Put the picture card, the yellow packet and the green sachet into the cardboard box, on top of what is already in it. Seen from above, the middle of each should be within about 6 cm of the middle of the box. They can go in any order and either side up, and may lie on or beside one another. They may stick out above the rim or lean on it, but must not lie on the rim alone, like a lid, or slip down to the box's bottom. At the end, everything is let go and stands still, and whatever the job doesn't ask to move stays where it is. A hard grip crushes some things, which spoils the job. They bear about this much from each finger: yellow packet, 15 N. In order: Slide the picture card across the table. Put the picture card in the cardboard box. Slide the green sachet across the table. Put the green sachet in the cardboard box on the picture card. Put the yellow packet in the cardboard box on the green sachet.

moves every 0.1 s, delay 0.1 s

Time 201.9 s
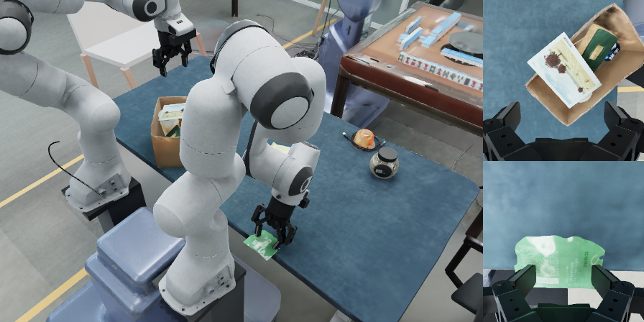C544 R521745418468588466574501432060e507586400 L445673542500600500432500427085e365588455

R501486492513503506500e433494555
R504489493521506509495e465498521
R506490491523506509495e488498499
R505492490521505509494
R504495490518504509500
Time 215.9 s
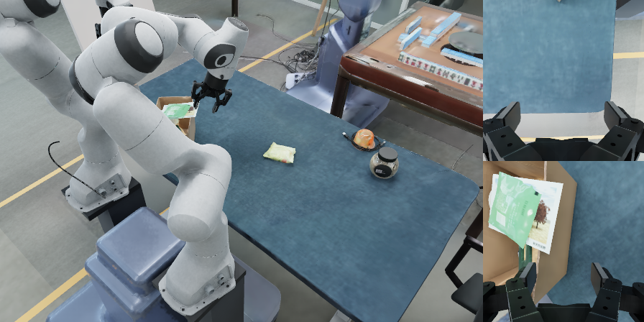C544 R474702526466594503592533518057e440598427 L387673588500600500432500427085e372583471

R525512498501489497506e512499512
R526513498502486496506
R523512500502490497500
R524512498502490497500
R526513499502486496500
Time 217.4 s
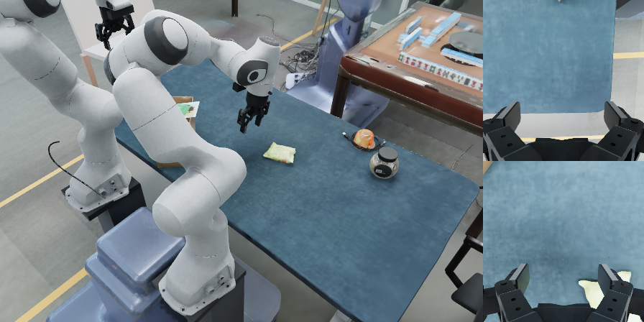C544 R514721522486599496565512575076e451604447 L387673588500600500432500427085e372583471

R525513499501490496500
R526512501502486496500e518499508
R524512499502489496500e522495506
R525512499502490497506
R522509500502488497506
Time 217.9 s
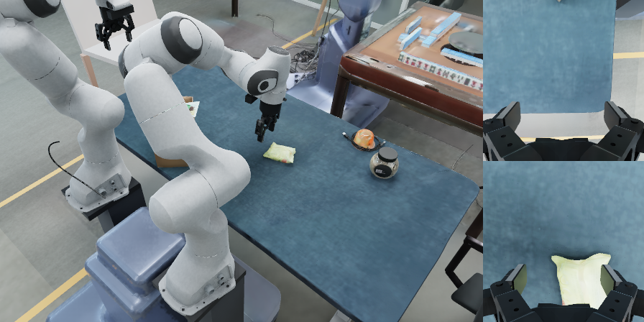C544 R528727521493600497549506587078e458605451 L387673588500600500432500427085e372583471

R521513500502489497500e528494503
R513508501501494498500e530488497
R511501502502495499500
R510501500501495499500
R510508500501495498500
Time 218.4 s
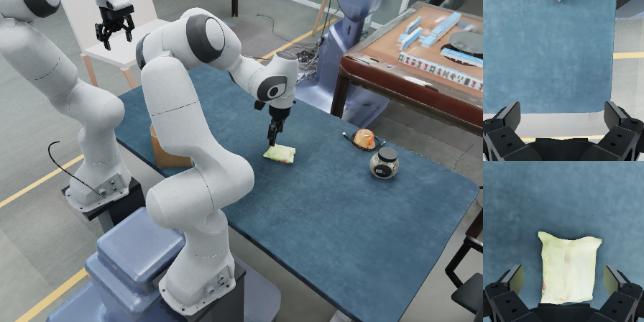C544 R536732521497600498537503593082e470602452 L387673588500600500432500427085e372583471

R509505500501495498500e526492495
R507501501501496499500
R505501501501497499500
R505503501501497499500e514497497
R506502501501497499500e517496496
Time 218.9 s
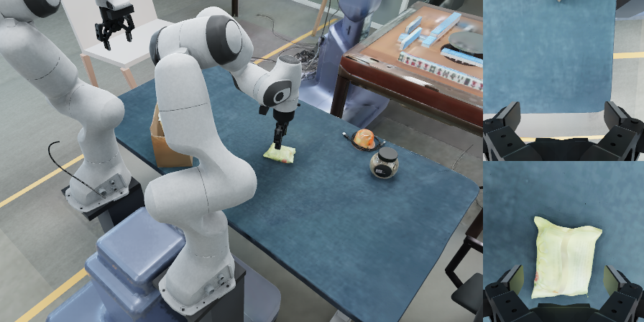C544 R540735520499600499530501595082e478601451 L387673588500600500432500427085e372583471

R507500500501497499500
R503499501
R498500502
R498499502
R500498501
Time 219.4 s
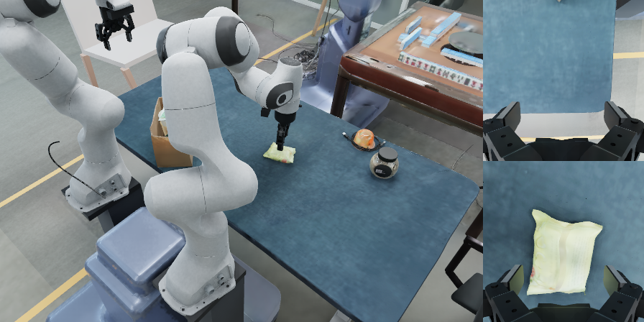C544 R541735520500600500528500596082e481600450 L387673588500600500432500427085e372583471

hold
hold
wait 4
R499514499500506500500
R499528498500513500500
R500532499500508500500
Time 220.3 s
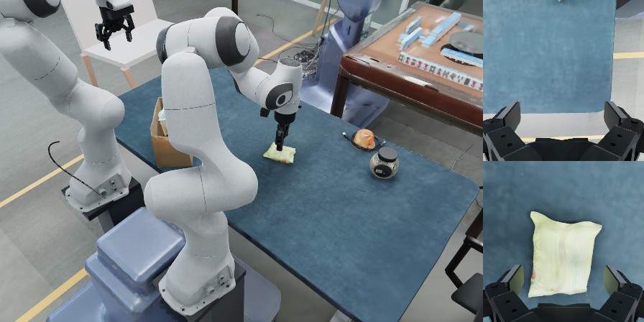C544 R541739519500600500537500593082e482601451 L387673588500600500432500427085e372583471

R501525502e513511511
R500513504e516504503
R502511501
R500508500
R498507502
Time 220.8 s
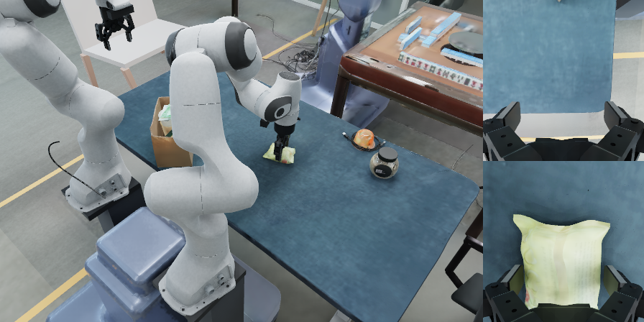C544 R541748519500600499538500592082e485606456 L387673588500600500432500427085e372583471

R501503502500500500494
R502501501500500500494
Re505500499
Re505500499
hold
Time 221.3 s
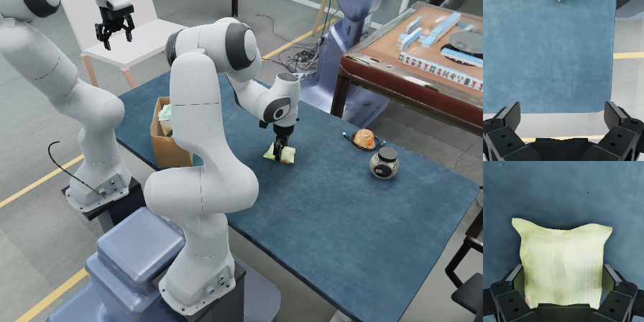C544 R541748519500600499538500592076e485606456 L387673588500600500432500427085e372583471

hold
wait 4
R497487501500499499500
R494472501500498498500
R478460504500497498500
R465460504499497498500
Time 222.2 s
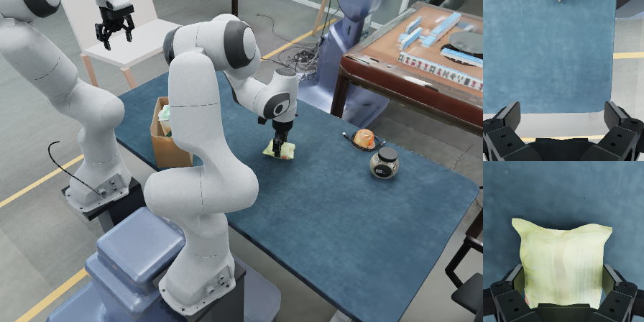C544 R537739521502600500535499594076e483601451 L387673588500600500432500427085e372583471

R459464506499497497500
R461465505499497497500
R463463505499498498500
R463462505498498498500
R461464506499497497500
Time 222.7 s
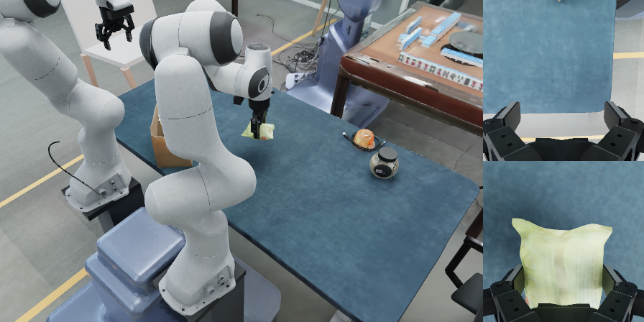C544 R516721525506600499530499596076e476591437 L387673588500600500432500427085e372583471

R461465506499497497500
R461468505499498497500
R461471506499498497500
R464478507499498497500
R468485506499498498500
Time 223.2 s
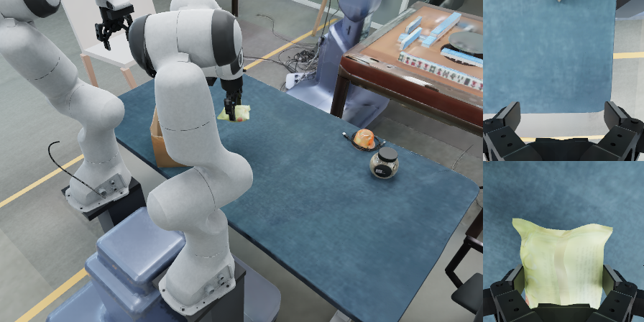C544 R494705530510600499524498597076e475586427 L387673588500600500432500427085e372583471

R474488505499498498500
R472490505
R469491505499499498500
R469492506500498498500
R470495507500498497500
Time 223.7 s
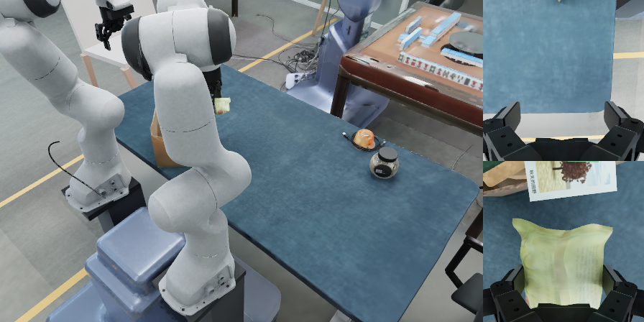C544 R477701533512599499520499598076e471586426 L387673588500600500432500427085e372583471

R469498507499498497500e482505505
R468499507499499498500e479506506
R481498505
R483499504500499499500
R479499505
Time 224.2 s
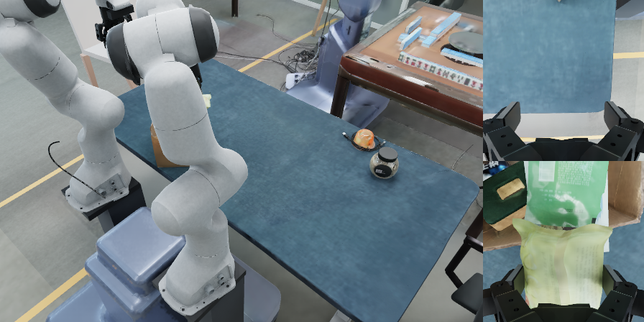C544 R464701536515599499517499598076e463589429 L387673588500600500432500427085e372583471

R466500507500498498500
R477501505
R487500504
R489498504499500499500
R484498504
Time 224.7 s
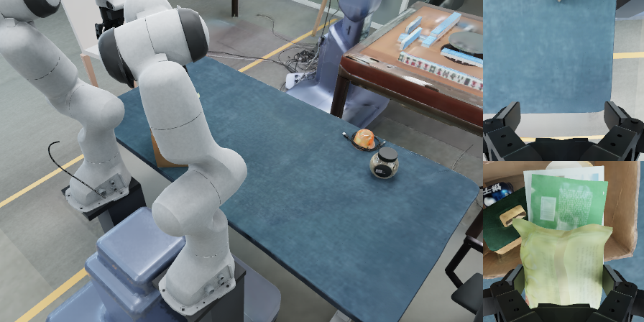C544 R451701538517599499515499599076e459591430 L387673588500600500432500427085e372583471

R486500504
R492499503500500500500
R495498502
R494499501500499499500
R494500501
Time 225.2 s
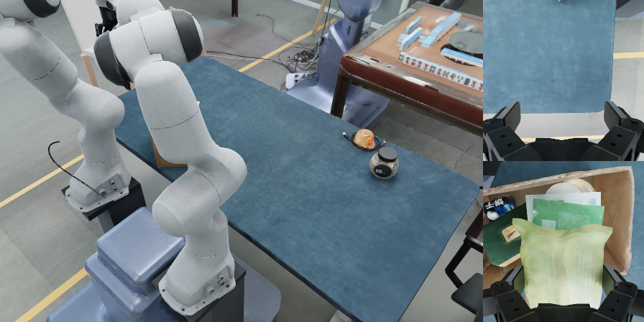C544 R446701539517598499513499599076e456592432 L387673588500600500432500427085e372583471

R494499502
R495498503
R497498502
hold
hold
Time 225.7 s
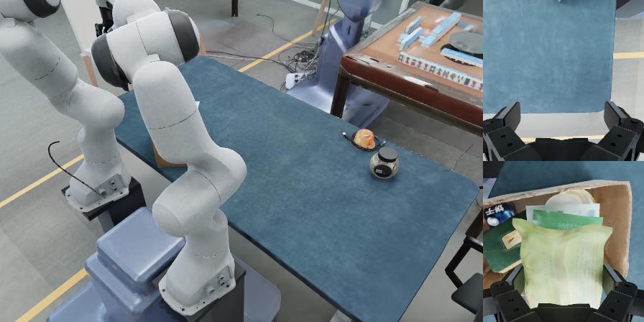C544 R443702540518598499513499599076e454593432 L387673588500600500432500427085e372583471

R502499500
R502499500
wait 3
R500511499
R500522499
R500524500
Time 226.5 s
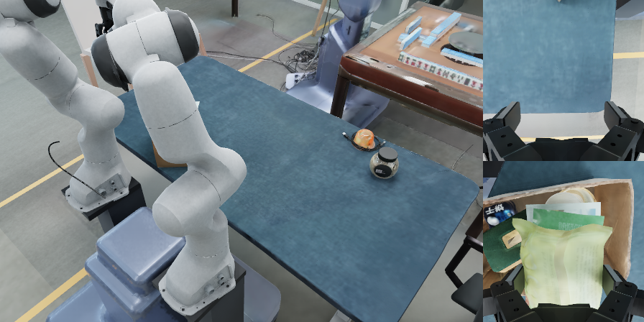C544 R443705539519598498513499599076e454594433 L387673588500600500432500427085e372583471

R499517502
R499505501
R500503501
R500503501500500500509
R500503501500500500509
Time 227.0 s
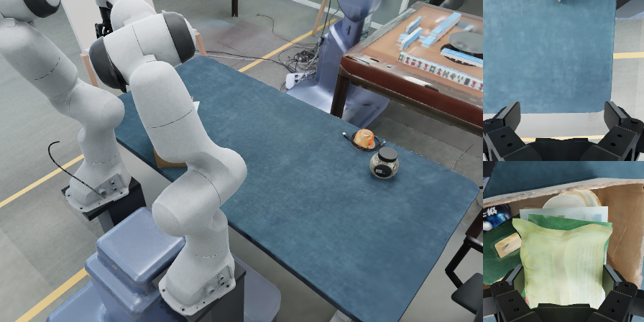C544 R444710540519598499514499599079e452595435 L387673588500600500432500427085e372583471

R499502501500500500506
hold
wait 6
R498487500
R496474500
R496461498
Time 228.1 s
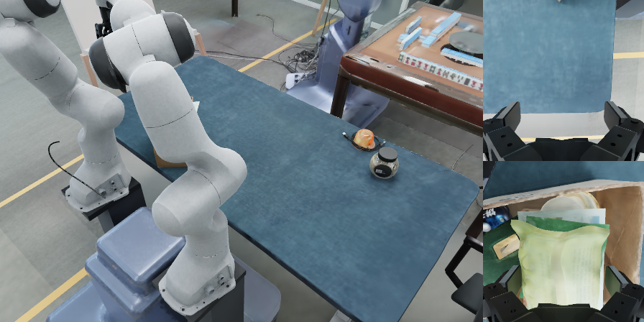C544 R442706541518598499513499599085e453595434 L387673588500600500432500427085e372583471

R498460498
R500460498
R501458499
R501473498e502495491
R502492498e497499496
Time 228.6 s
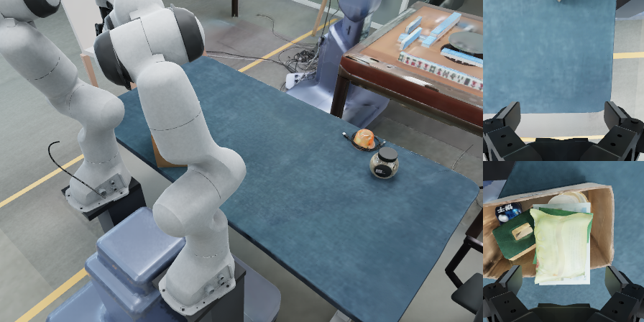C544 R442685540518598499514499599085e457591429 L387673588500600500432500427085e372583471

R501507499
R500504500
R500497500
R501498499
hold
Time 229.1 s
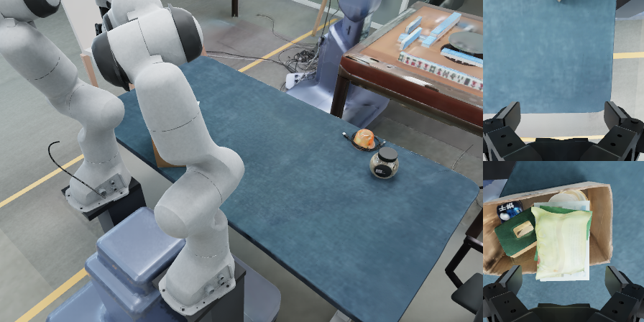C544 R442686540519598499514499599085e457590429 L387673588500600500432500427085e372583471

hold
hold
hold
hold
hold
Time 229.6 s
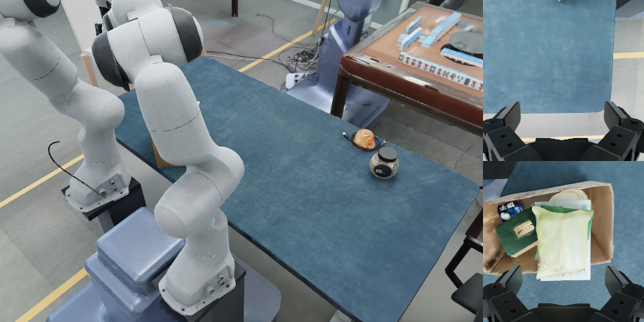C544 R442686540519598499514499599085e457590429 L387673588500600500432500427085e372583471

hold
hold
hold
hold
hold
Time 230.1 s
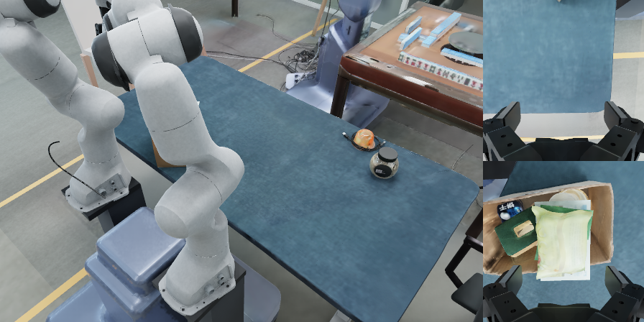C544 R442686540519598499514499599085e456590429 L387673588500600500432500427085e372583471

hold
hold
hold
hold
hold
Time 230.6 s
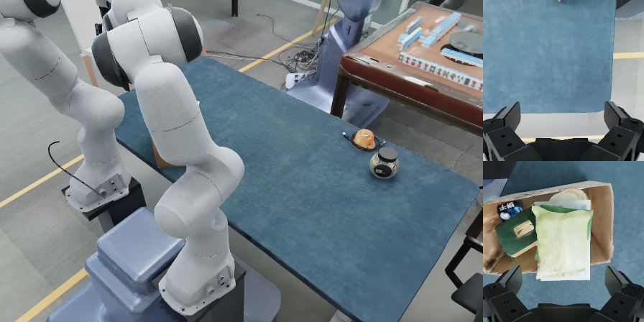C544 R442686540519598499514499599085e456590429 L387673588500600500432500427085e372583471

done
